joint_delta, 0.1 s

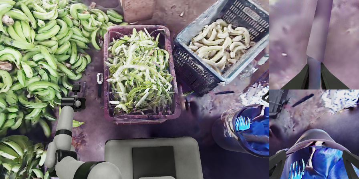R joints -91 65 -110 -57 115 51 -5, 341 -529 341, 17 -8 -98, -37 -93 1, 89. L joints -11 41 -14 -72 33 53 -11, 413 416 29, 23 1 -97, -1 -100 -1, 17. Camera 177 114 1032, 31 -3 -95, -2 -100 3

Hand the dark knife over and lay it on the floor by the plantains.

R500500500500500500500501 L498491500516488491492483
